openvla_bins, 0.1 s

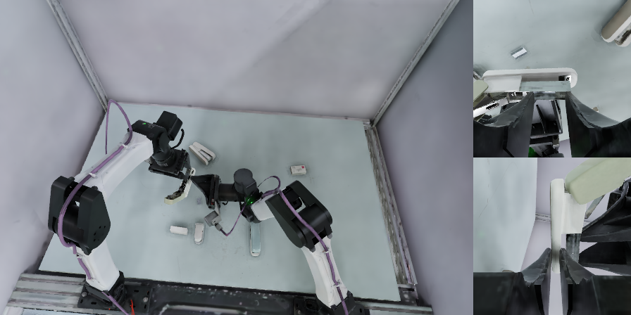R -140 78 944, -99 -2 11, -10 -43 -90, 9. L -167 47 921, 5 39 92, 25 -89 37, 32. Camera 938, 2 -54 -84

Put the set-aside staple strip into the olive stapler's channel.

128 128 128 128 128 128 0 128 129 127 126 128 128 113
